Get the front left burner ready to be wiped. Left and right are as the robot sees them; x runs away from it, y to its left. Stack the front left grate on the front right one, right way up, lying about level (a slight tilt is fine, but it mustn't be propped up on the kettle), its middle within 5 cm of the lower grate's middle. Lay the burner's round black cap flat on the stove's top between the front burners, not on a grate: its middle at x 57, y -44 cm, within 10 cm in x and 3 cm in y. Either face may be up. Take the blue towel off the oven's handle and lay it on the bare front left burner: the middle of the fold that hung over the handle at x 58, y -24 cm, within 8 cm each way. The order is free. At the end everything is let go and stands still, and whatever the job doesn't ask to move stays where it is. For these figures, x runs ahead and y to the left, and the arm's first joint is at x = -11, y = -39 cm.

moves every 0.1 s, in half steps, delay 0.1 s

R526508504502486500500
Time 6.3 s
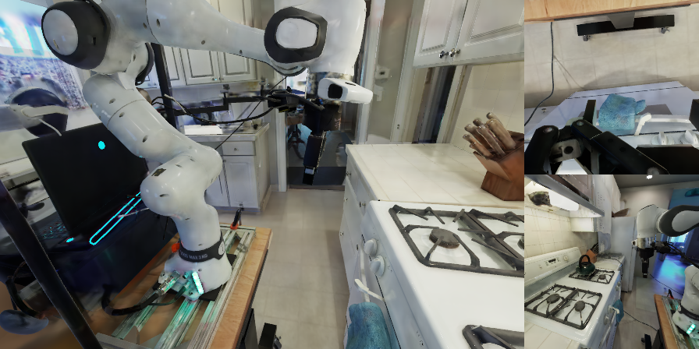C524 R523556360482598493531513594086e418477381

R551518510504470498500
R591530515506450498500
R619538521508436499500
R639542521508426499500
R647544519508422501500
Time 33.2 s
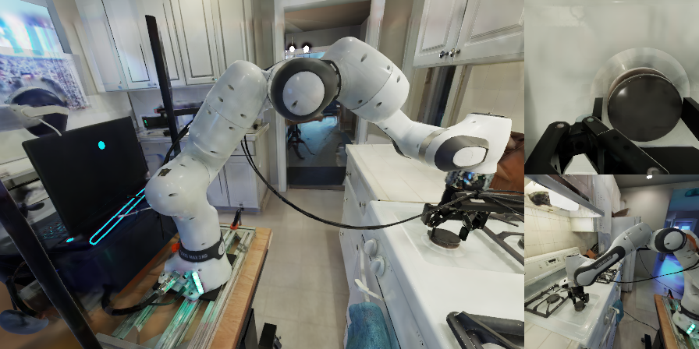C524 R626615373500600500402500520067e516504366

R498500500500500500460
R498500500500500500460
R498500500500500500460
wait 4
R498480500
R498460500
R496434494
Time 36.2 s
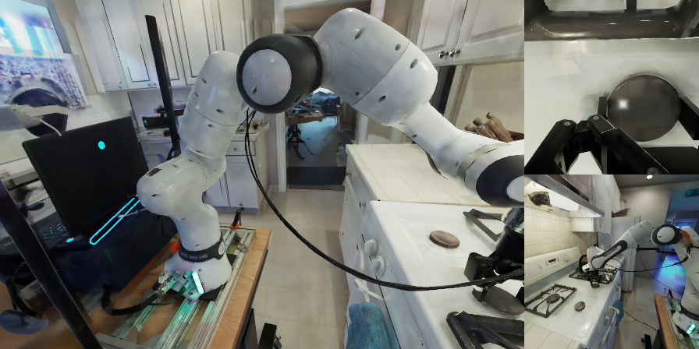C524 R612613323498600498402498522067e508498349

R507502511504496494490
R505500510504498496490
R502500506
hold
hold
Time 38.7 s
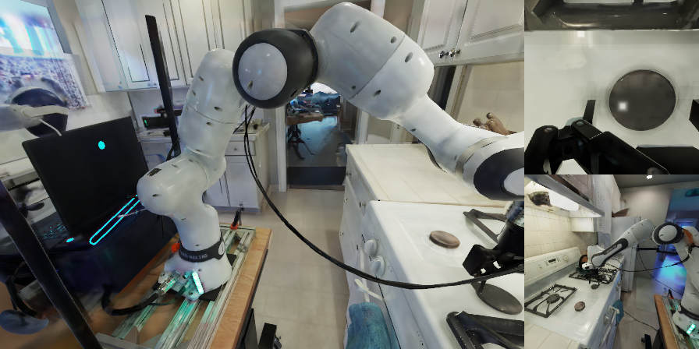C524 R614606324502600499402502520086e504494351

R410436521486498503500
R367464530478498504500
R343484530470500504500
R329492529466502499500
R323494528468502498500
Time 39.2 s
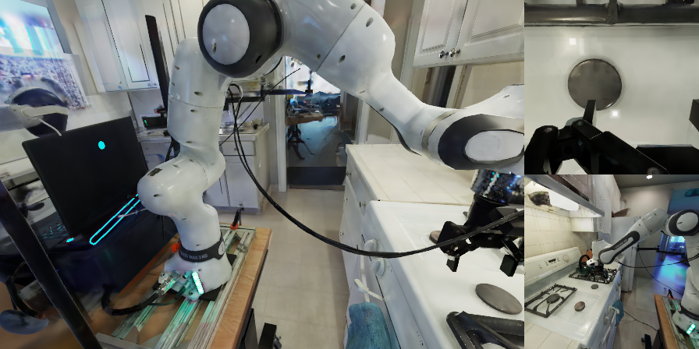C524 R596599329501599489402503518086e490483358

R323492528473500492500
R325490527475500488500
R330496525477498484500
R334504525477498482500
R358540525480496474494
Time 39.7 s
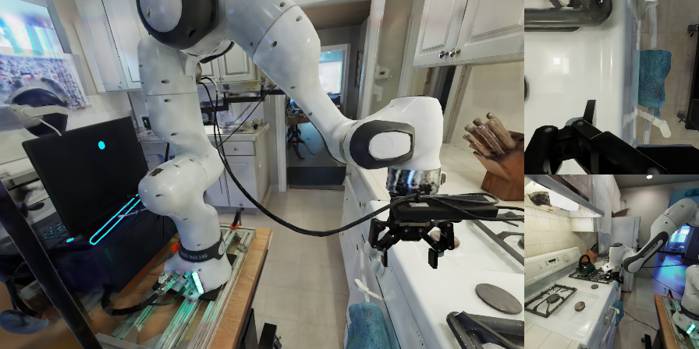C524 R566600335506597476402510516086e468473366

R384570523483494467494
R422606518485492463490
R455630515491492463494
R489646509493492463490e645538415
R513654507495492463495e672552401
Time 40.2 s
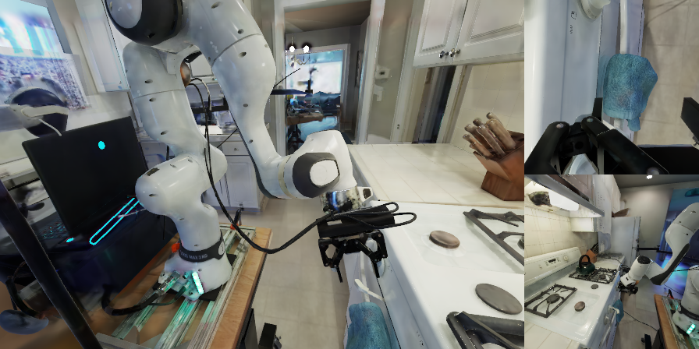C524 R548614338524591467405528509073e461471367

R526652504499492466500e674558399
R547662492501492464500e689574388
R566670477503492464500e696590379
R581656466503492466500e680594384
R593638465504494468500e659594392
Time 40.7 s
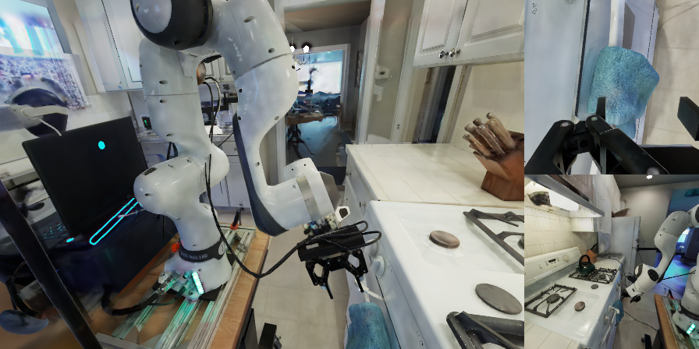C524 R544631339534587464408538504069e475476359

R590606475506496474500e623580413
R579570486507500483500
R567534489505500486500
R561510489501500486500
R555498484499500486500
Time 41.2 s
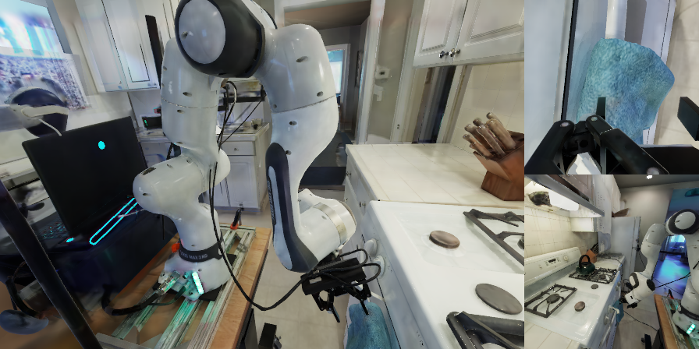C524 R549644338540586468410543504069e490484350

R551496484497500488500
R539500487499500492500
R525504492
R510506497
R502506500
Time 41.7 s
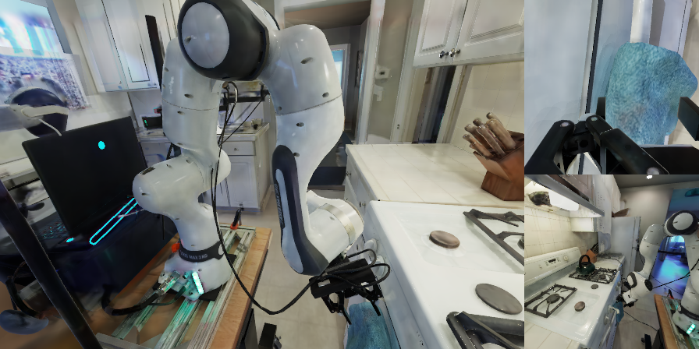C524 R556643336544583467412548504069e491485348

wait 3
R498496500
R498496500
R498496500
R498496500
R498496500
R498496500
R498496500
R498496500
R498496500
R498496500
R498496500
R498496500
hold
hold
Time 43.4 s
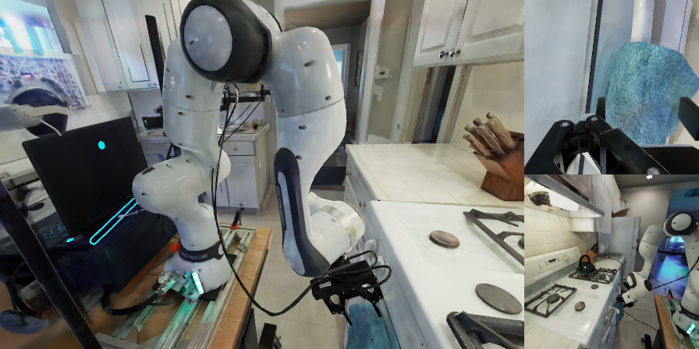C524 R556644336544583467412548504069e492486348

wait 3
R506512498
R512522497
R512522497
R518532495
R523538494
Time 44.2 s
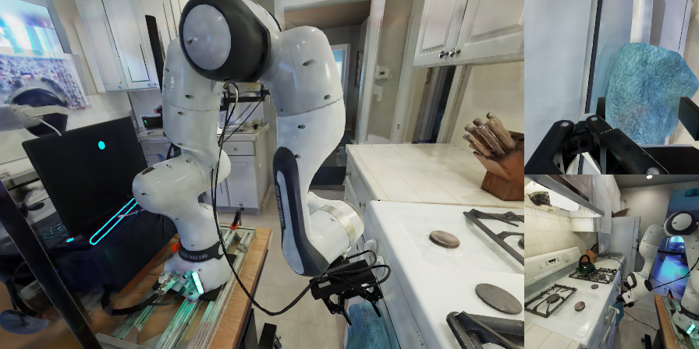C524 R556644336544583467412548504069e492486348

R525542494
R522540496
R522540498
R522538498
R522538496
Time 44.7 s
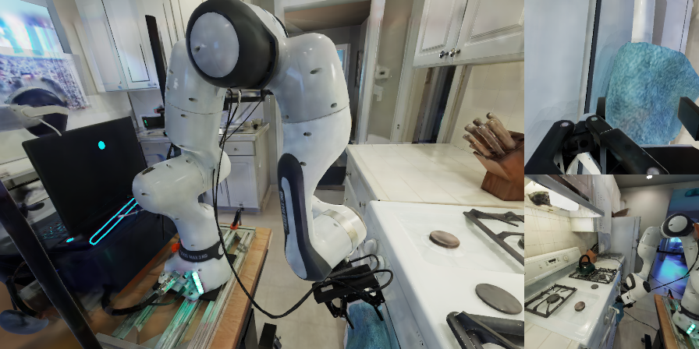C524 R557647335544583466412548504069e494488346

R524540496
R522538496
R518532497
R516528497
R514524499
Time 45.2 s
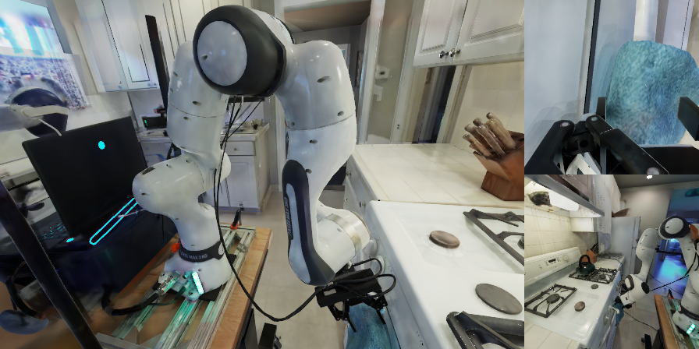C524 R559649335544583466412548505069e497490345

R512522497
R512522497
R510520499
R508516499
R504510500
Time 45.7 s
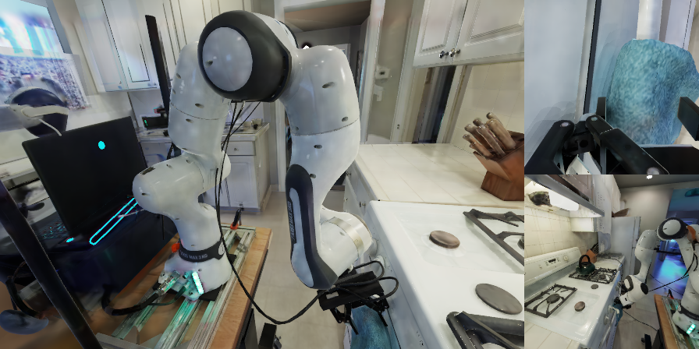C524 R560652334544584467412548504069e498492344

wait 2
R500494500
R498494500
R498494500
R498494500
R498494500
R498494500
R498494500
R498494500
R498494500
R498494500
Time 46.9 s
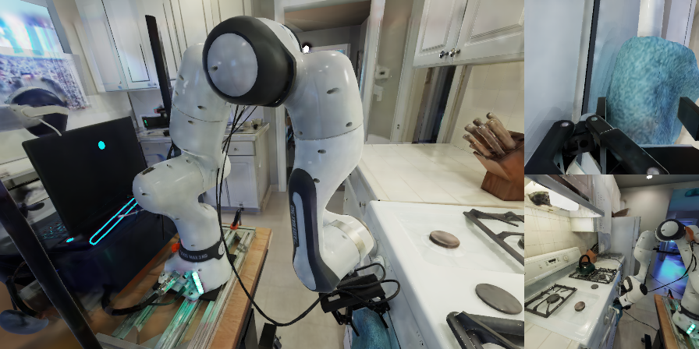C524 R561653334544584467412548504069e499493343

R496496500
R496498502
R496498502
hold
hold
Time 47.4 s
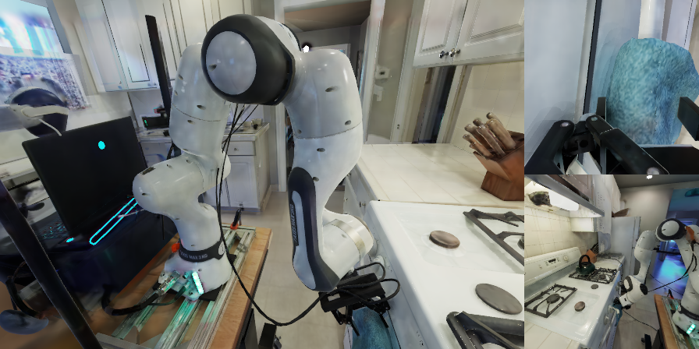C524 R561652334544583467412548503069e499493343

hold
hold
R500502500500500500464
R500502500500500500464
R502502500500500500468
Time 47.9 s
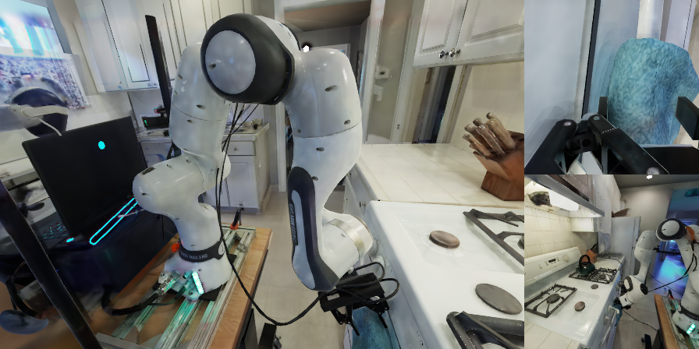C524 R560652334544584467412547503060e499492343

R506500500500500498473
R508500499500500498474
R508500499500500498475
R508500499500500498476
R508500499
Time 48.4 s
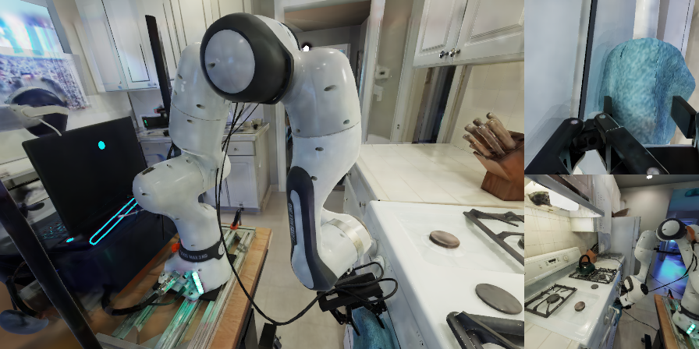C524 R560652335544584467412547503058e498492344

R508500499
R508500499
R508500499
R500484500
R490470499
R482452499
R474436498
R464412493502502504490
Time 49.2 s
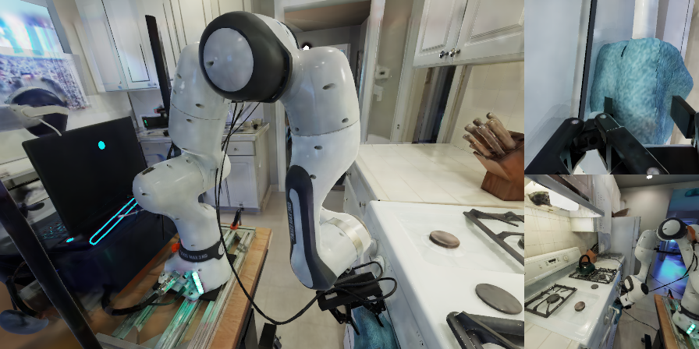C524 R558651335544584467412547504055e496490345

R459392489501504510478
R457370481501506518483
R462358477500506520487
R463386489503504516493
R458388503507504517493
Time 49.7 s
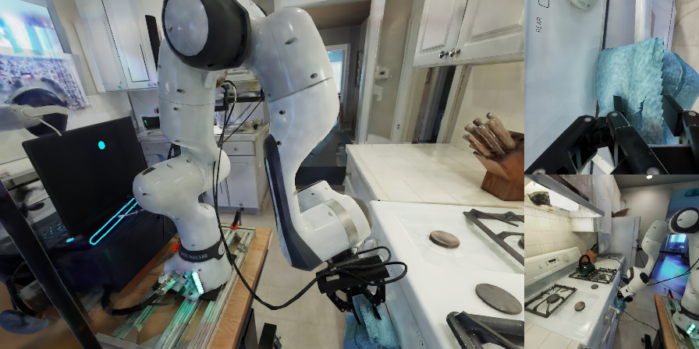C524 R555632330535587466408539507041e483480352

R453384508509504519493
R461366513512504523490e338446598
R469340514514504523490e309452606
R473316514516504523490e290462600
R471296514518504525490e281472587
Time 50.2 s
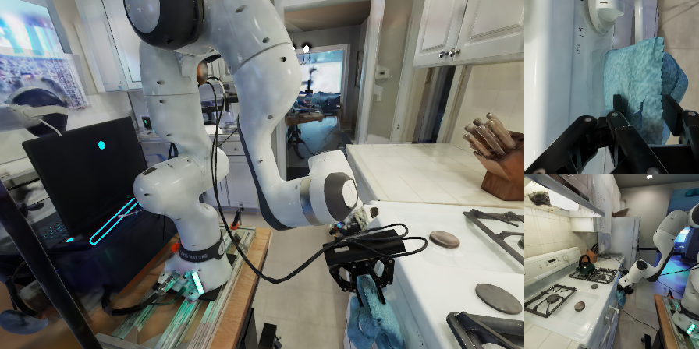C524 R555616330526591466406531511040e466473362

R472282526522504528490e288484570
R474276544530502530490e307492551
R494288578536500529490e355498529
R522308600538498525490e415502509
R555364617537496517490
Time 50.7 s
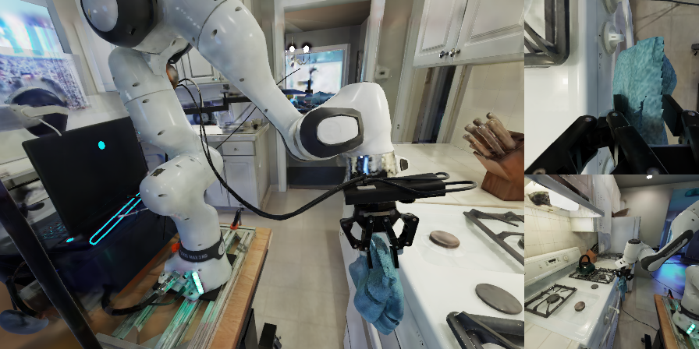C524 R555581333509596472403515519040e447470370

R579424615533496513490
R596480612529496512490
R608510613527498514490
R618524613525498514490
R621526616525502512490
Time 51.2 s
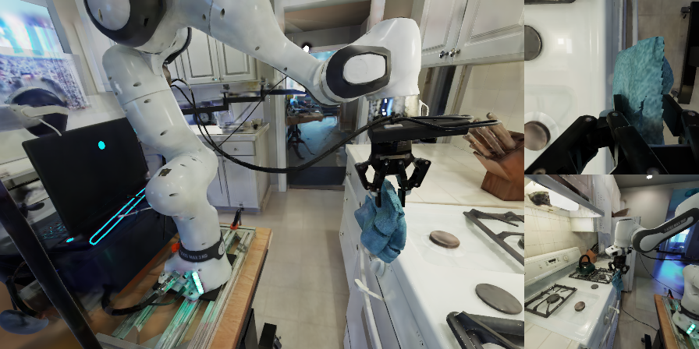C524 R569569354506599486402508518040e451470370

R625526616525504512490
R626524614525504510490
R621542592521504510490
R619560571517504507490
R611580537513504507490
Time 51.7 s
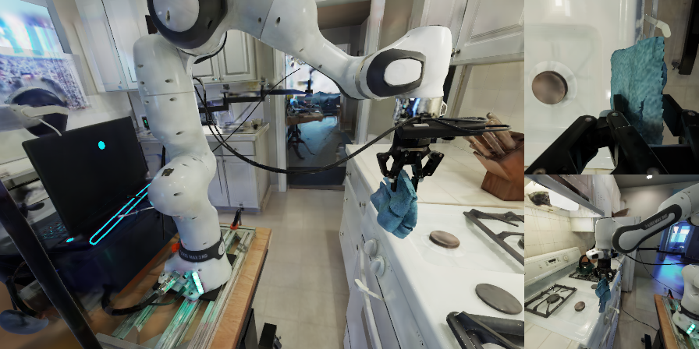C524 R589573372503600495402503518040e473474370

R607590512511504507490
R606586498510504505490
R609578490508504501490
R611570487508504499490
R612570483508504499490
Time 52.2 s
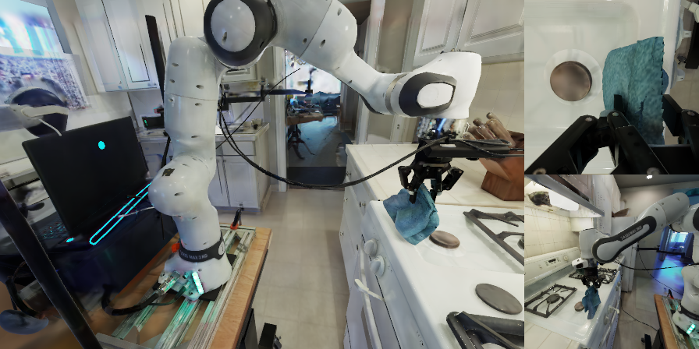C524 R605585373499600497402500519039e492482370

R602568482508502501490
R594566483508502501490
R577568486508500503490
R565568487508500505490
R553564488508500507490
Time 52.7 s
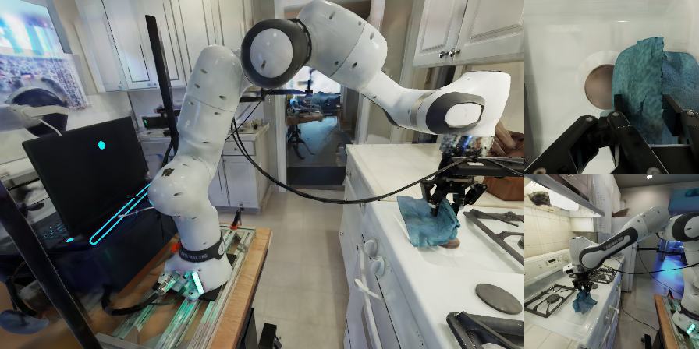C524 R619595371500600498402500521039e505492369

R545562489507498509490
R533546491508498507490
R523532492506498504490
R512524495506498502490
R504522496506498502490
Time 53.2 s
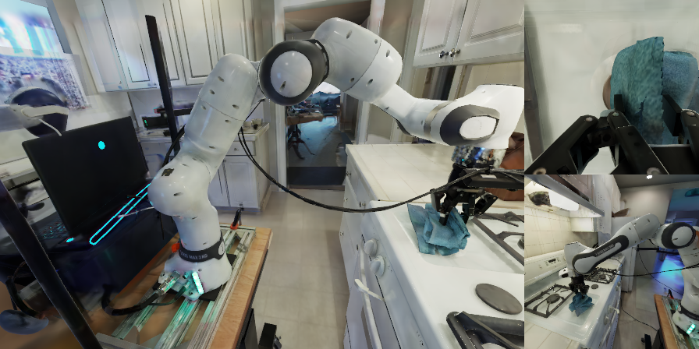C524 R624600370498600498402498521039e511499369

R502522496506498504490
R502522496506498504490
R500520496506498504490
R498520498506500502490
R498514500
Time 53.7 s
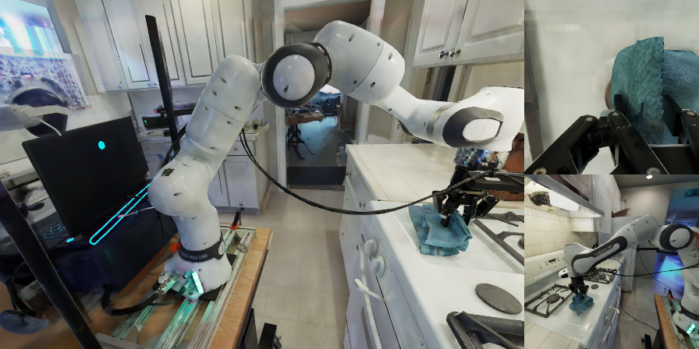C524 R624603369496600500402496520039e512500369

hold
R504492502
R504492502
R504492502
R504494502
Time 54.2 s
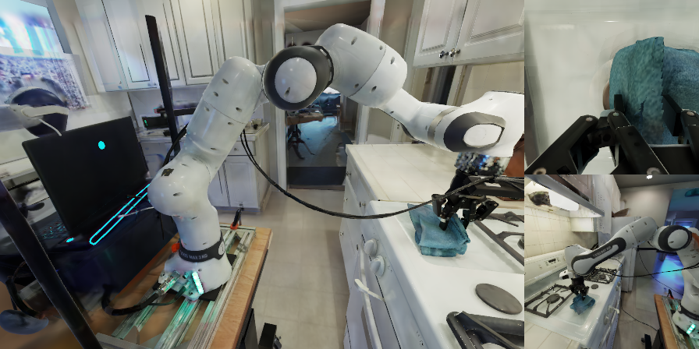C524 R624604369496600501402496520039e513501368

R502496502
hold
hold
hold
hold
hold
